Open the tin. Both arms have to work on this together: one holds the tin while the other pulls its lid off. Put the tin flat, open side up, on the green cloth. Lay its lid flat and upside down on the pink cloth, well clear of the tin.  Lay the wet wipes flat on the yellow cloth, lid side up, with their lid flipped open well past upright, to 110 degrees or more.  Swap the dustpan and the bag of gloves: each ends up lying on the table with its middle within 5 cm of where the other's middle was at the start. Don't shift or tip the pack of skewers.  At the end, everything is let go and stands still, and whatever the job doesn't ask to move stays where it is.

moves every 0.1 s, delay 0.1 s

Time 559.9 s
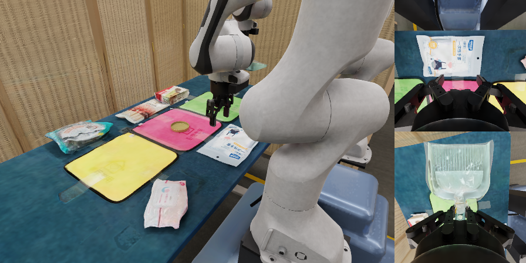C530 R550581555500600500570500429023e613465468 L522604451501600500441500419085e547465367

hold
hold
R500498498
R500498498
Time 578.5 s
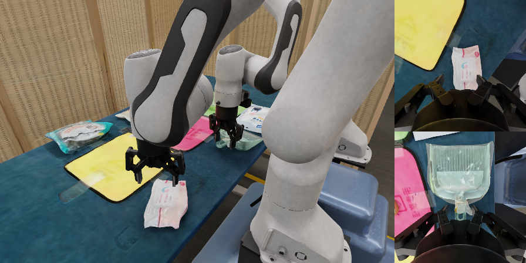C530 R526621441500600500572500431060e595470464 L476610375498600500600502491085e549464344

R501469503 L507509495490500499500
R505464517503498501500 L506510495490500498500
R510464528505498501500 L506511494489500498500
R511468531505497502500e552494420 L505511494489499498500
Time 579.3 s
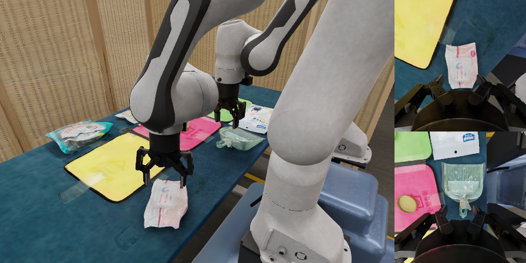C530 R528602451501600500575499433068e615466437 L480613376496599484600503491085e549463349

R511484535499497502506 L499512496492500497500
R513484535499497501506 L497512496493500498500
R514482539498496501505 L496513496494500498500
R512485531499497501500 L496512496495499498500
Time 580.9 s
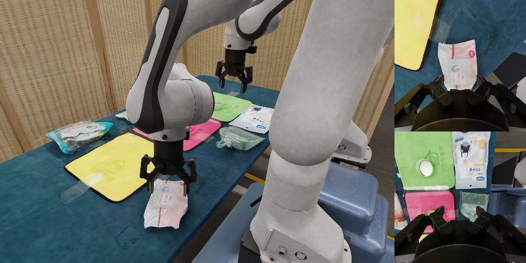C530 R535585481499600500580500440085e627467429 L482619374497597477600501491085e541464355

R505494518500497499500 L494509501
R505494518 L495510500
R505496515 L496509500
R504497513 L497508500
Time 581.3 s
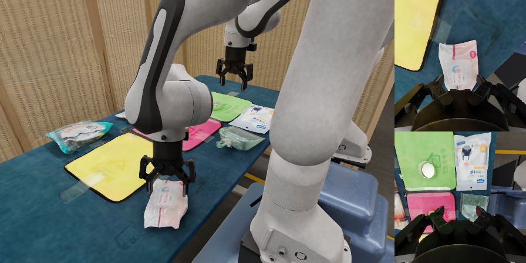C530 R536584484499600499580500441085e627467430 L481620375497597477600501491085e539464356

R504499511 L497506500
R504499510 L497505500
R504499509 L497504500
R504499509 L498504500
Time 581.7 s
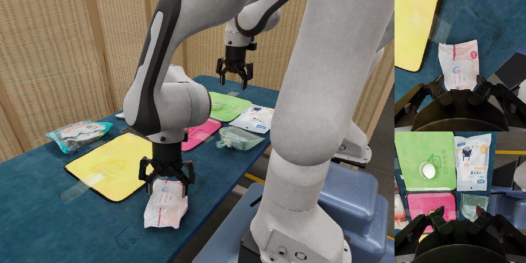C530 R536584484499600500581500441085e627467430 L481621374498597476600500491085e537465357

R503499508 L499502500
R502500506
R500500503
hold
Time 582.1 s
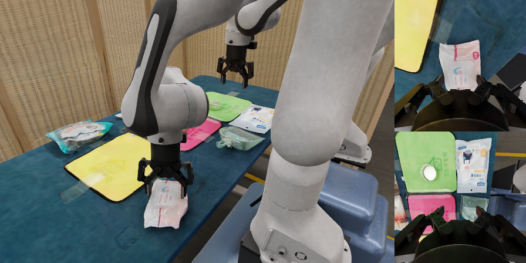C530 R537583487500600500581500442085e627467430 L480621375498597476600500491085e536465357

R499501499
R499501498
R499502498
R499502498
R499502498
R499502498
R499502498
R499502498
R499502498
R499502498
R499501499
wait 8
L501499500501500500460
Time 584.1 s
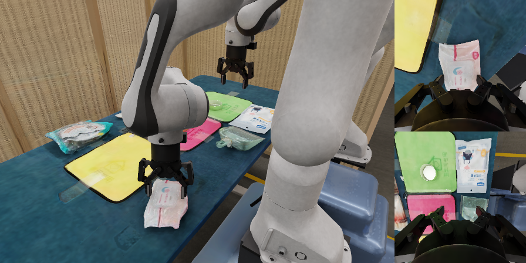C530 R537584486500600500581499442085e627467430 L480621375498597476600500491085e536465357

L501499500500500500460
L501499500500500500460
L503502499500500499460
L503504498500500499460
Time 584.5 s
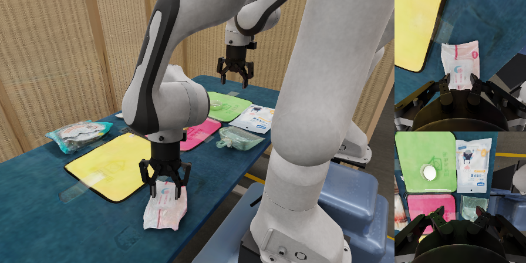C530 R537583486500600500582500442085e627467430 L480620375497597477600501491050e538465356

L501504499499500499460
L501504499499500499460
L500504499499500499460
L500504499
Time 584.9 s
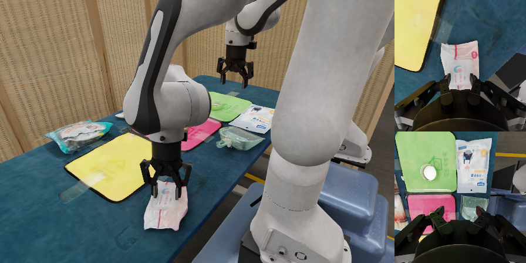C530 R537583486500600500581500442085e627467430 L480620375497597476600501491050e539464356

L500504499
L500504499
L500504499
L501492499499500497490
L502479499499500496490
L502467499499500495490
L501455500500501495490
L488440505501504494490
L477430508502507492490
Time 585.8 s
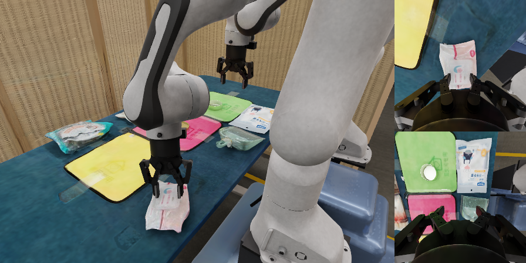C530 R536583486500600500581500442085e627467430 L482614372506596472599492492050e543464354

L467435519502510491490
L463444528502511490490
L464457535501512489490
L469473544500512488490
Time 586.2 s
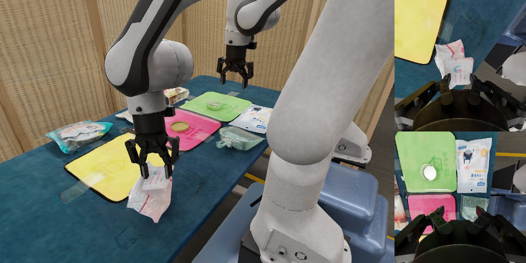C530 R536583486500600500581500442085e627467430 L474598376512595470597483483050e547464352

L471485550499512487490
L472494554499512487490
L478497544499509490490
L477497545499509490490
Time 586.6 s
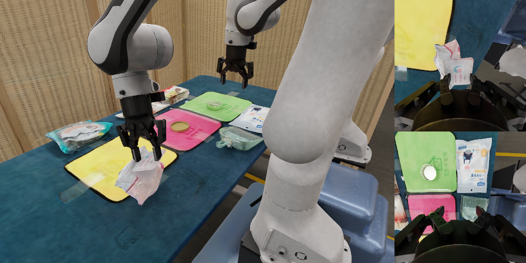C530 R536583486500600500581500442085e627467430 L467596387518592466592472474050e539465359

L477494547500509490490
L476491552500510489490
L480489544501508491490
L479490546501508491490
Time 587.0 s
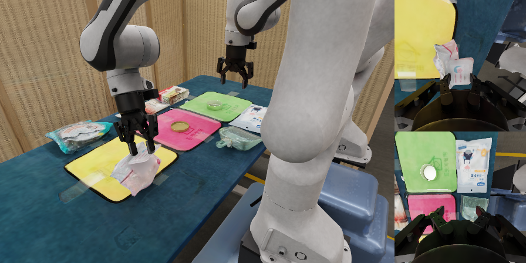C530 R536583486500600500581500442085e627467430 L462597396522589461587464468050e529469368

L478491547500509490490
L476491551500510489490
L480491544501508491490
L476499543501506490490
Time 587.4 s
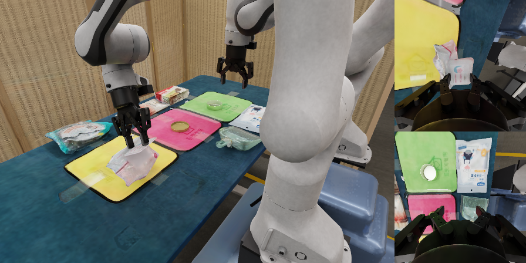C530 R536583486500600500581500442085e627467430 L456598406526586456582456462050e520474376

L473505540500504489490
L476504533500503490490
L471510532500502490490
L471512531500501491490
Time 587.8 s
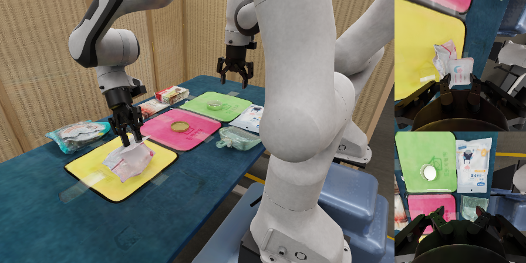C530 R536583486500600500581500442085e627467430 L450603412531582452577449461050e511482384

L475509528501501492490
L478510526502501493490
L481510523503500494490
L485507521504500495490
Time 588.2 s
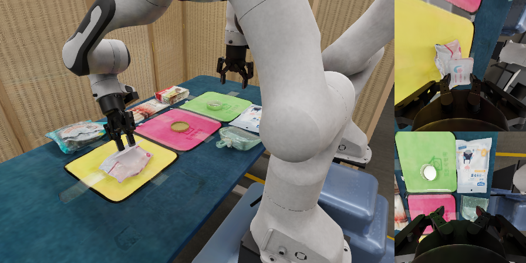C530 R536583486500600500581500442085e627467430 L444609416535579449574444463050e504492390

L488502518504500496490
L491499517504500497490
L493497516504500497490
L494496516505500498490
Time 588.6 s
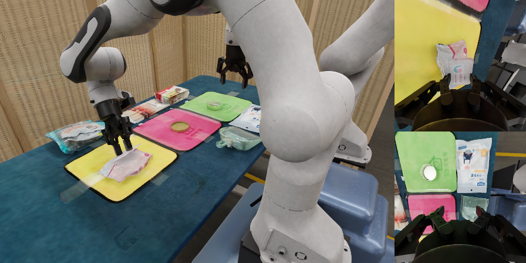C530 R536583486500600500581500442085e627467430 L442614417536578449573442463050e500497393

L494497515505500498490
L493499516505500498490
L492502516505500498490
L492503517505500499490
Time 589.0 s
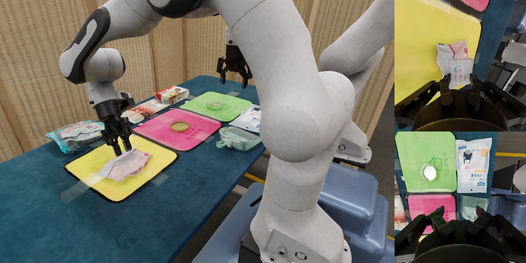C530 R536583486500600500581500442085e627467430 L441614418537578449572441463050e500498393

L493503517505499499490
L494503516505499500490
L494503516505499500490
L494502516505499500490
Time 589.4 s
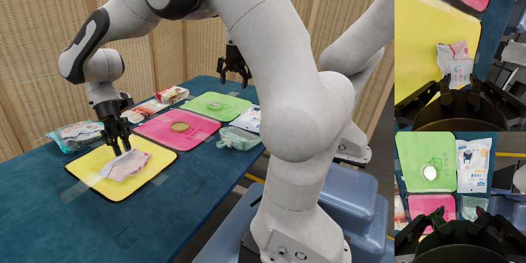C530 R536583486500600500581500442085e627467430 L441614418537577448572441463050e499498393

L494502516505499500535
L494502516505499500535
L494502516505499500535
L494502516505499500527
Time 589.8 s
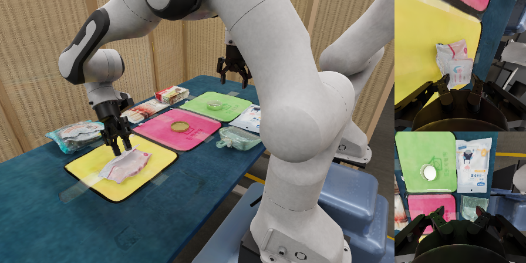C530 R536583486500600500581500442085e627467430 L441615418537577449572441463070e499499394

L494501515505500500515
L497497509503500500500
L499494505
L501493501
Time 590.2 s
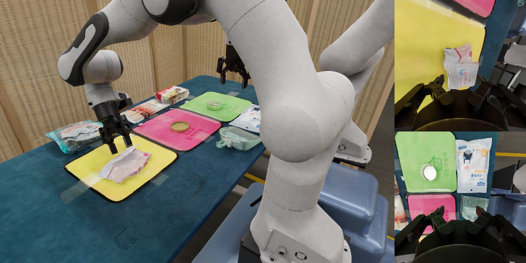C530 R536583486500600500581500442085e627467430 L439616422537580452573443462085e498501394

L503494499
L504495498
L504496497
L504496497
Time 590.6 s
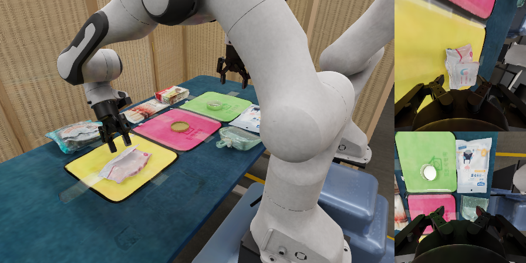C530 R536583486500600500581500442085e627467430 L438616422537580452572443461085e498501394

L504496497
L504496497
L504497498
L503498498
L502500498
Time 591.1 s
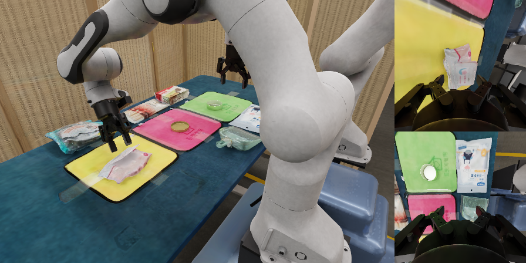C530 R536583486500600500581500442085e627467430 L439615422537580452572443461085e498500394

L501501499
hold
hold
hold
